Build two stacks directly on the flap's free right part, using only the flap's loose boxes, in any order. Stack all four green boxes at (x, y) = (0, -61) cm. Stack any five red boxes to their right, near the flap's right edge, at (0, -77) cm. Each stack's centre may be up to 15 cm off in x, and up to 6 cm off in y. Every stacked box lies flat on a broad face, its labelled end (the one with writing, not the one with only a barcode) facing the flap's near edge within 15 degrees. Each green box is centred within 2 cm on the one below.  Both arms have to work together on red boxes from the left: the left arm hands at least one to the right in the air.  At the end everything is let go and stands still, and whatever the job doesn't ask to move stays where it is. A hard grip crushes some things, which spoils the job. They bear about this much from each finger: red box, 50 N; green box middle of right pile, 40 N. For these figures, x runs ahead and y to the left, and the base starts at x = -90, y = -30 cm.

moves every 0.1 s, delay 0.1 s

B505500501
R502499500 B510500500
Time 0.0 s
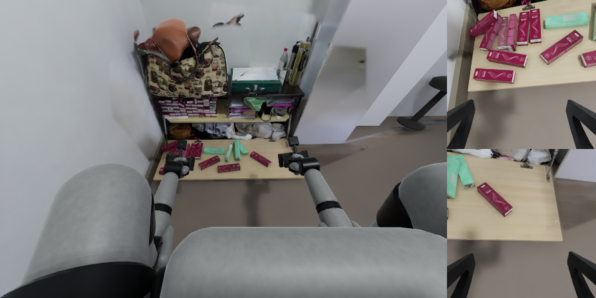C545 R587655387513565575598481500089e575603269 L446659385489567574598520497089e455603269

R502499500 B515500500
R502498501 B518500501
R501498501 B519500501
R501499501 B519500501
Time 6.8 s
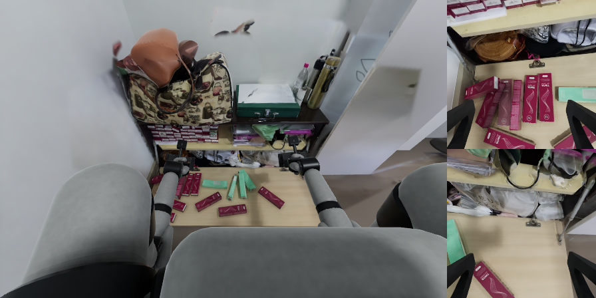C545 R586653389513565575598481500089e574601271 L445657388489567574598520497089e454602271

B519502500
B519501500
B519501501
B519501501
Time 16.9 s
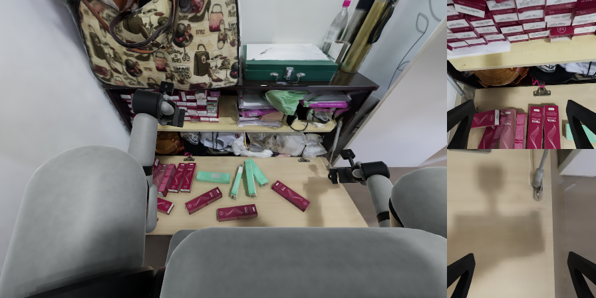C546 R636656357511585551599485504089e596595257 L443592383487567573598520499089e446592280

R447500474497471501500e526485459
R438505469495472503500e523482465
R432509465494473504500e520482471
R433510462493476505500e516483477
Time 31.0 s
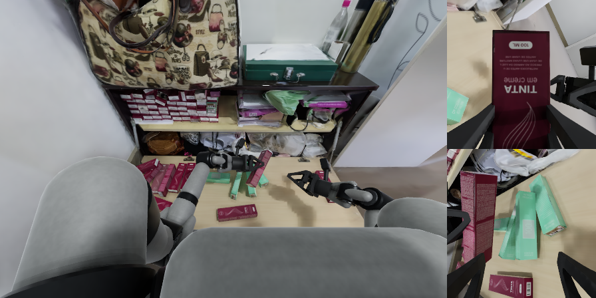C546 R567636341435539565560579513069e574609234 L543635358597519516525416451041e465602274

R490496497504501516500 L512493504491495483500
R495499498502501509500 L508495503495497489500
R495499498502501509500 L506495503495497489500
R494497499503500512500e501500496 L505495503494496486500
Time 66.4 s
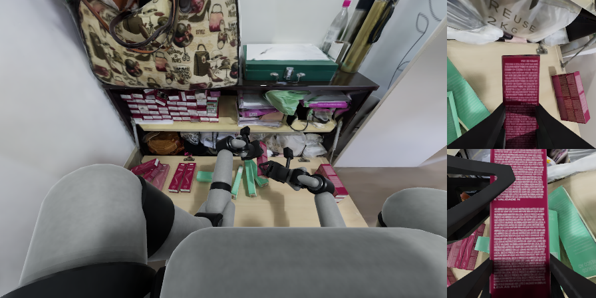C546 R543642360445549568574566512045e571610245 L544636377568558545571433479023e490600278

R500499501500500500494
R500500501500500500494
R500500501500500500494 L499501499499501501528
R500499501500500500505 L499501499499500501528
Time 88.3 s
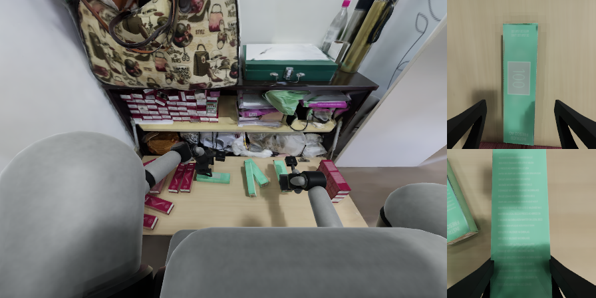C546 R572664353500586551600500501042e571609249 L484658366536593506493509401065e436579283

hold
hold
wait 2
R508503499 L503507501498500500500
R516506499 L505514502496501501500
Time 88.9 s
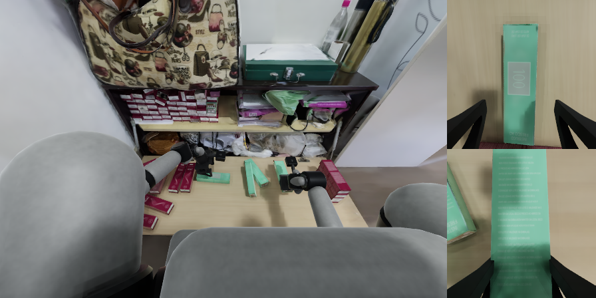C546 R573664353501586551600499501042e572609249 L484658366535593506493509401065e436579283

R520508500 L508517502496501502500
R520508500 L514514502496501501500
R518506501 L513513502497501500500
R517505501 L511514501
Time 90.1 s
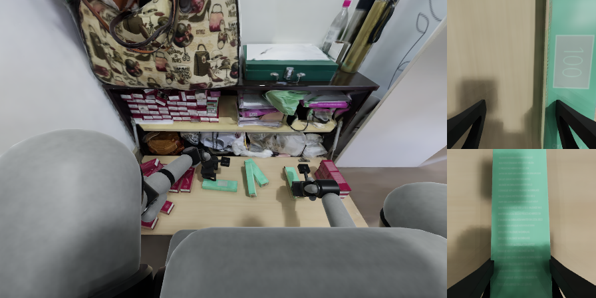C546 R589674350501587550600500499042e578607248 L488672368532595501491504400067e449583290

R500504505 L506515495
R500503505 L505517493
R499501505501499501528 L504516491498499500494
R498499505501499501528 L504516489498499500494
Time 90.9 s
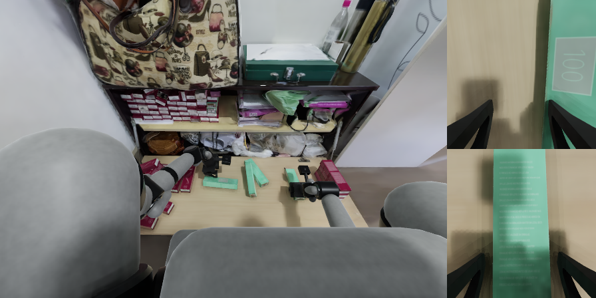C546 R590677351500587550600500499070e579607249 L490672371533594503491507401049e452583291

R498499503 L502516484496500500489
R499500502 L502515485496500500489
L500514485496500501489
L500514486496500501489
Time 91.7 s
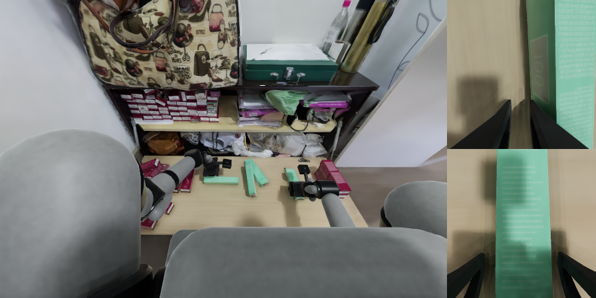C546 R590676351500586551600501500070e579607249 L490676367532595501491504400015e452584290

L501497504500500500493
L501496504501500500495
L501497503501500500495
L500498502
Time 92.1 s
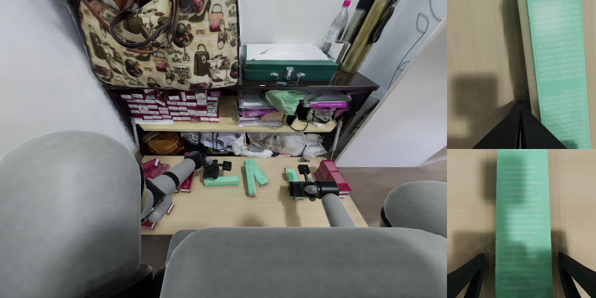C546 R590676351500586551600501500070e579607250 L491677366532595499491502400000e452584290

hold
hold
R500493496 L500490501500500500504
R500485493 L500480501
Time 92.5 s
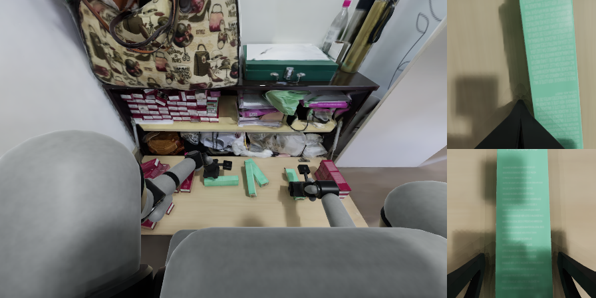C546 R589676351500586551600500500070e579607249 L491676367532595500491503400000e452584290

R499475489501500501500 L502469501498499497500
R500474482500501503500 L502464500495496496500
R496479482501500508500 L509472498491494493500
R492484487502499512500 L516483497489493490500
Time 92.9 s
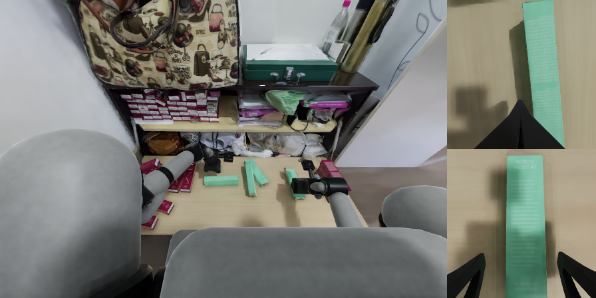C546 R588663349494584554600507501070e580607244 L494662367538592496495497400000e447582289

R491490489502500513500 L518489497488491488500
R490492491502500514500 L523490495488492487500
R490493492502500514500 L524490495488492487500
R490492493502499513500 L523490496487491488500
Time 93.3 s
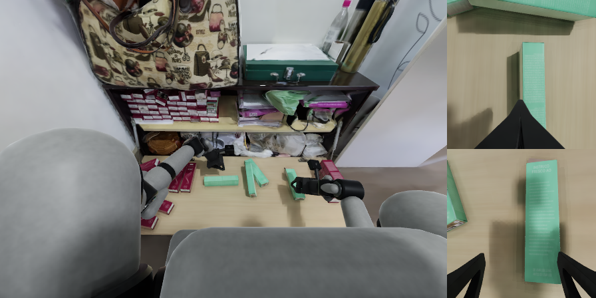C546 R585659347480580557597523502070e580607240 L500658366552585488505483402000e449582290

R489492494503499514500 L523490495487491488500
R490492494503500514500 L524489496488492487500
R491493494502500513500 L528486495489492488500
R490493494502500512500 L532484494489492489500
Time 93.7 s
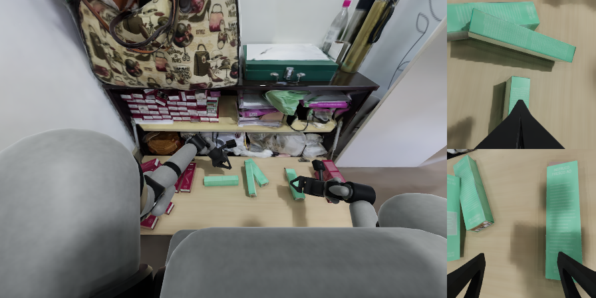C546 R581655345464572560591541505070e579608238 L509653365567572482513465407000e453583292

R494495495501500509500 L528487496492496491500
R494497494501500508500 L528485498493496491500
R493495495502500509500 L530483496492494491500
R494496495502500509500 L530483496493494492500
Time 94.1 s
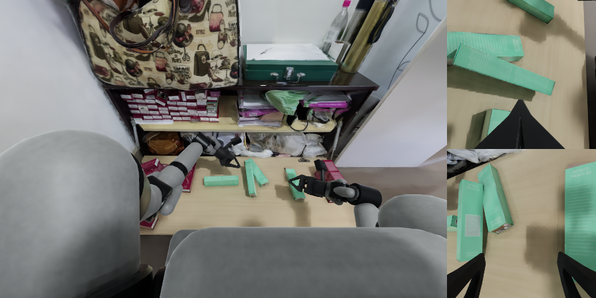C546 R578651345454564561585553508070e578608237 L519648363577561480516452414000e457585292

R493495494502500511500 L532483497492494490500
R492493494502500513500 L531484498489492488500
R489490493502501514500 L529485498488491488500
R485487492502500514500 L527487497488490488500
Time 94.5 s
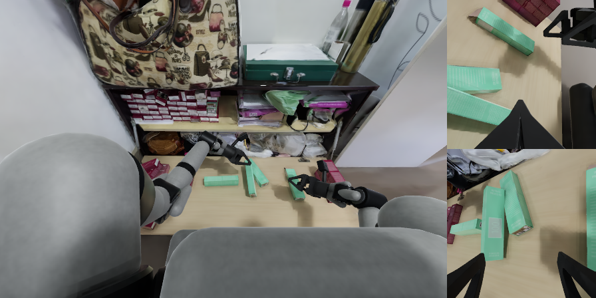C546 R575647344444553564575565511070e577608235 L532640362587546480515438423000e462587292

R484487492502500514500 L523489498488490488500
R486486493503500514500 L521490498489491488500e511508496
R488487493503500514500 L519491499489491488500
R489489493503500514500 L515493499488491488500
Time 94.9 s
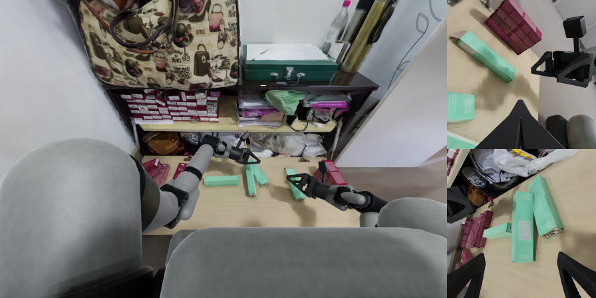C546 R569641342435538565560578515070e574609234 L541635361595527486512424436000e467591290

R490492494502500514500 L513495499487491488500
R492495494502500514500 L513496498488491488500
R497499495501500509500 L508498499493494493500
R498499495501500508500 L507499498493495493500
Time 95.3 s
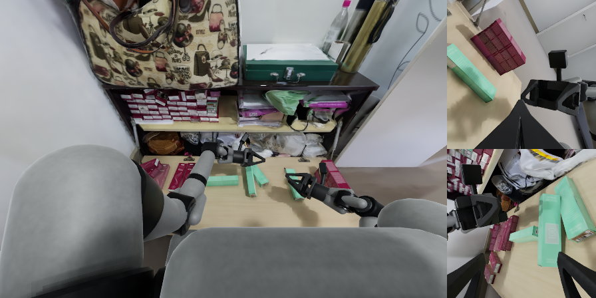C546 R564636341428522566544588519070e571610234 L546633360599509495506413451000e472594287

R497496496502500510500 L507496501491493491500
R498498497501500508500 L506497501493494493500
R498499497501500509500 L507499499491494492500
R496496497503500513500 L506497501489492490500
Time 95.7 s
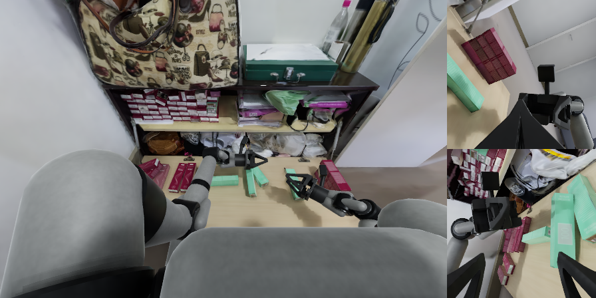C546 R563635340425512565534592522070e571610234 L548631360600499501500408460000e475597284

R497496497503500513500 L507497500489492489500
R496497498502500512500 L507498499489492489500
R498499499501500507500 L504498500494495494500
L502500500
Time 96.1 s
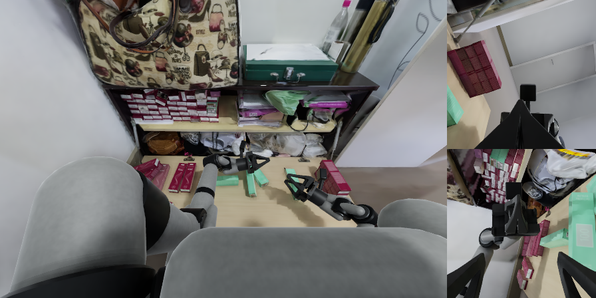C546 R562634339424497565518595524070e571610234 L550630360598486513490404474000e480600281

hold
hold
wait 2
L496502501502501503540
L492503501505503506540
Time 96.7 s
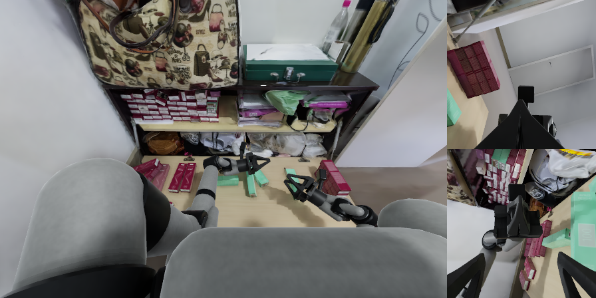C546 R562633339424497565517595525070e570610234 L550630360598486513490404473010e479600281

L486506501508506510537
L480510500510508513517
L478511500511508513506
L478511500511508513500
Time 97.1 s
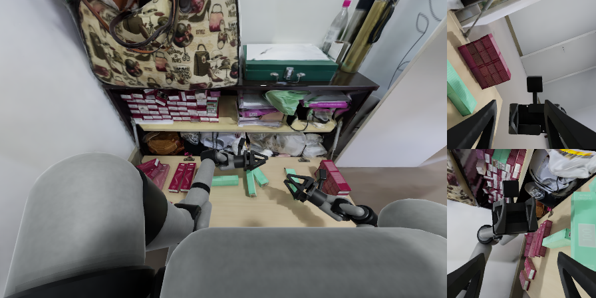C546 R562633339424497565517595525070e570610234 L545631361600500503501408462046e474597284

L478511500511508514500
L477511500511508514500
L478509500512509514500
L477510500511509514500
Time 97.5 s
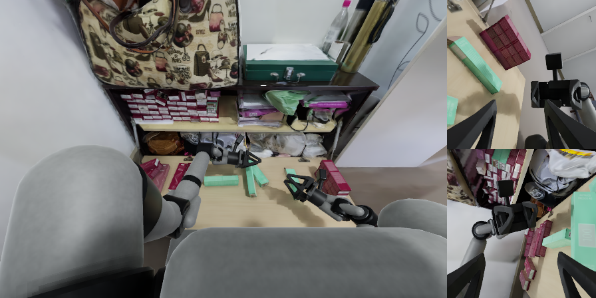C546 R562633339424497565517595525070e570610234 L537635360598520493513416447046e466594287

L471512501511508513500
L464514501510508513500
L472512500506505509500
L472512500507505509500
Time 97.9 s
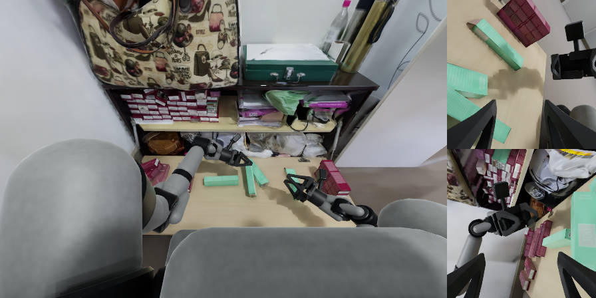C546 R562633339424497565517595525070e570610234 L526639361592537488521427435046e459590288

L469514499509508511500
L474511499506506508500
L475509501506505509500
L475512499509507511500
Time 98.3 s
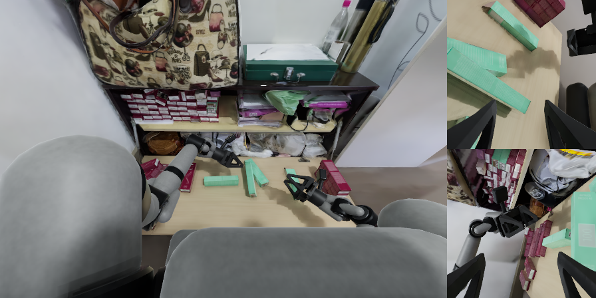C546 R562633339424497565517595525070e570610234 L518643362586549485523437426046e454587289

L473512499510508514500
L474510501511508514500
L478508502511509514500
L479509502511508514500
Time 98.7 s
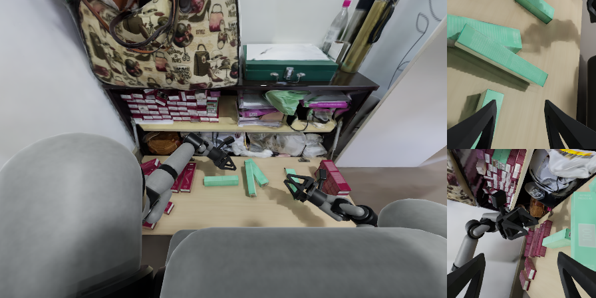C546 R562633339424497565517595525070e570610234 L510647361574566483523453415046e449585288

L481508501511508514500
L482507501511508514500
L488505501507504509500
L489504502507504509500
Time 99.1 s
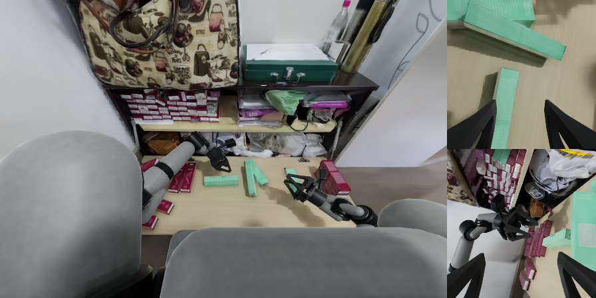C546 R562633339424497565517595525070e570610234 L505649362561578487521468408046e445582288

L488506501509506511500
L490504500507505509500
L489503502508505510500
L487505502510507513500
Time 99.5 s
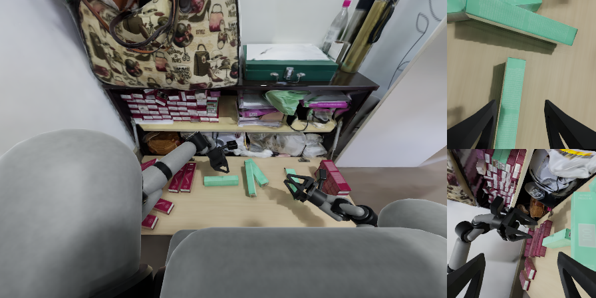C546 R562633339424497565517595525070e570610234 L502650362549587491517481403046e443581288

L489504501510507513500
L489503502510506512500
L491502502506504507500
L494502501501501503500
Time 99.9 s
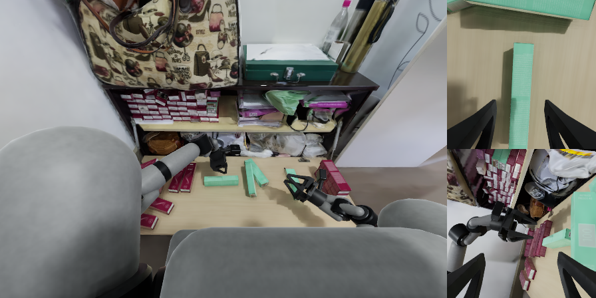C546 R562633339424497565517595525070e570610234 L500651362537593498510494401046e442579288

L494502500
L495502500
L496502499
L496502500
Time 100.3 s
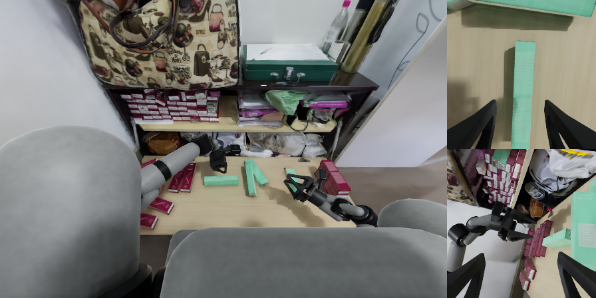C546 R562633339424497565517595525070e570610234 L500651363535593499510495401046e441578288

L496502500
L497502500
L498501499
hold
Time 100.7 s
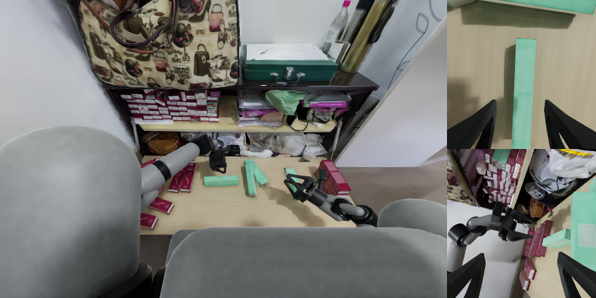C546 R562633339424497565517595525070e570610234 L499651363535594499510495401046e441578288

hold
hold
hold
L502508498501501499500
L504516497501502498500
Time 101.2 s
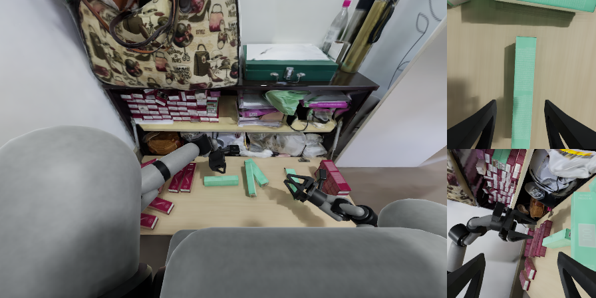C546 R562633339424497565517595525070e570610234 L499651363535594499510495401046e441578287

L505521497501502497500
L505524497501501497500
L510519500501501497500
L511516501501501497500
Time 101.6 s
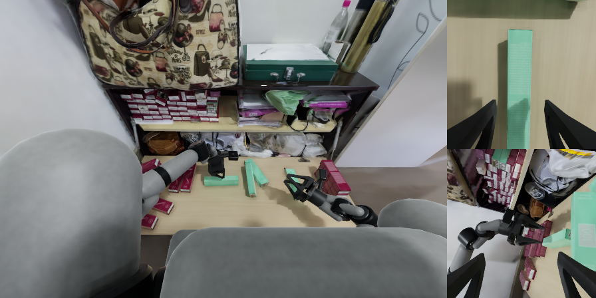C546 R562633339424497565517595525070e570610234 L498659361536593497507495400046e443581286

L510515502502501498500
L510515502
L510514502
L511512502
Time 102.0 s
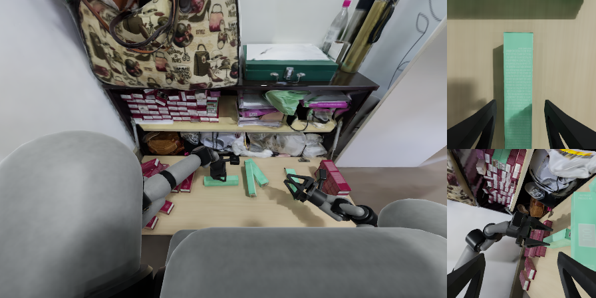C546 R562633339424497565517595525070e570610234 L500666360537593497505495400046e446584286

L510510503
L509509502
L508508502
L507508502
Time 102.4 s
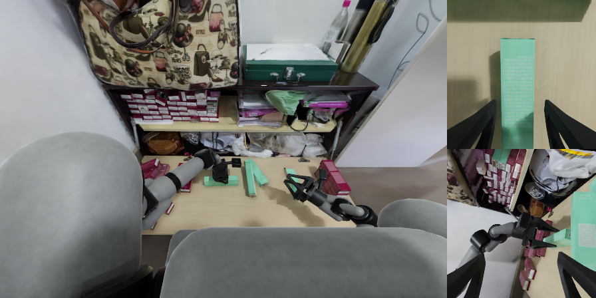C546 R562633339424497565517595525070e570610234 L503671360537593497505495400046e450585287

L507506503
L507505503
L506502503501499498494
L505501502501499498494
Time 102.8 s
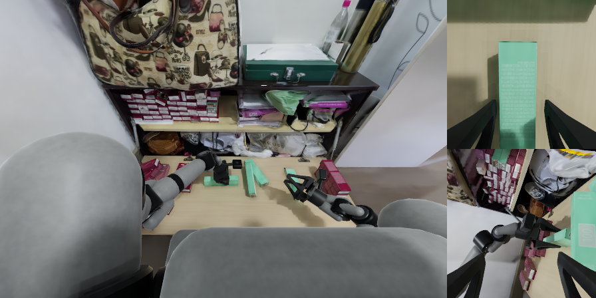C546 R562633339424497565517595525070e570610234 L504673360537593497505495400045e451586287

L504500502501499499489
L504500502501500499489
L505500502501500499489
L504500502501500499489
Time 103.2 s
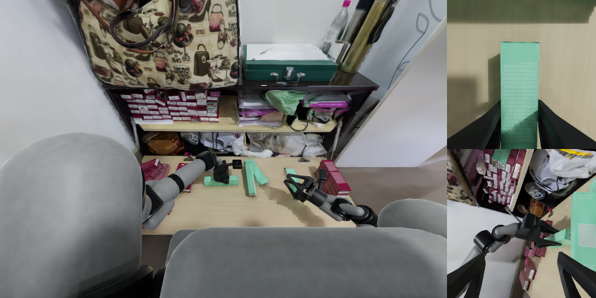C546 R562633339424497565517595525070e570610234 L504673360538593497506495400029e452586287

L503499502501500499489
L502500501501500499489
L501500501501500500489
L500501500500500500494
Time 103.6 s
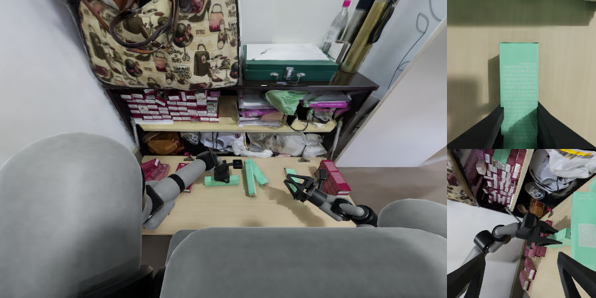C546 R562633339424497565517595525070e570610234 L504673361538592498506496400025e452586287

L501500500500500500494
R499500501500501498500 L501490500500500500494
R498500501499501496500 L501480501500500500505
R498500502499501495500 L503470502499497498500
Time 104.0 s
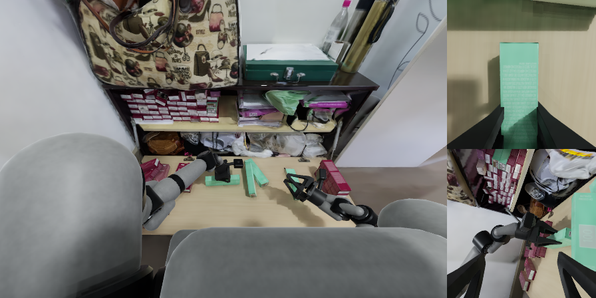C546 R561633340425497566518595525070e570610234 L506670361539592499506497400025e451586287

R499501502498501495500 L500467503497494498500
R499502501498500496500 L499476502497496498500
R499502502498501494500 L505485504495493495500
R498502503497501492500 L510490505493487493500
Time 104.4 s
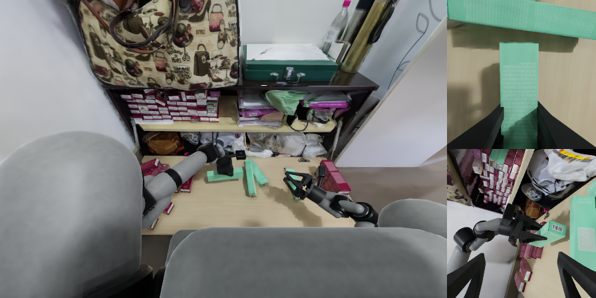C546 R560632341425503567525594524070e568611234 L508659363543590500514493401025e449585287

R497499504497501492500 L519487508492485491500
R498501504497502491500 L532483507493486489500
R498500504498502491500 L534481510494487490500
R498500504498501492500 L532481512494487492500
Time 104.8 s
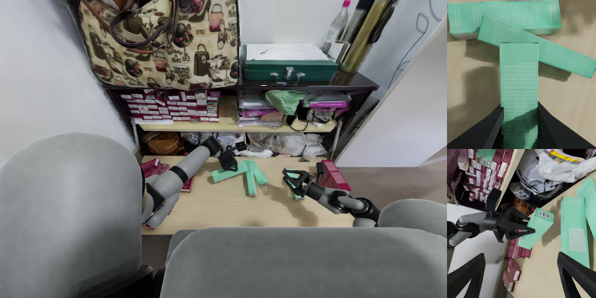C546 R559631343427512568534592521070e566611235 L515654366553585501531482407025e454586289

R498501503497501494500 L527485510495490494500
R497501503497501493500 L526485510496490493500
R496500505498501491500e502500500 L526484511494486491500
R496498506498501491500e503500501 L527484511493485490500
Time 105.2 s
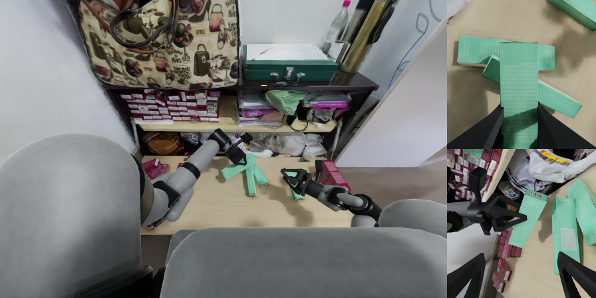C546 R559632343430522569543589516070e564612235 L525647371561579506544472415025e462588291

R496497506498501491500 L528485507493486490500
R497497506498501490500 L524488505493485490500
R495497506498501491500 L521489506493485490500
R497498506498501491500 L519490505493485489500
